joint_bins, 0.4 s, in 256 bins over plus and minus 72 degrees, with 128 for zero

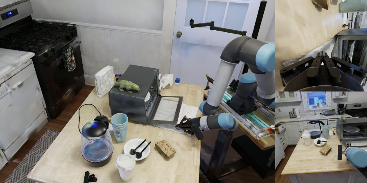R joints -170 -51 130 -203 -137 -43, 517 44 38, 50 -66 -56, 35 -44 83, 1. Camera 1084 805 951, -31 -75 -58, -92 38 0

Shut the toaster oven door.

126 119 128 136 129 126 0
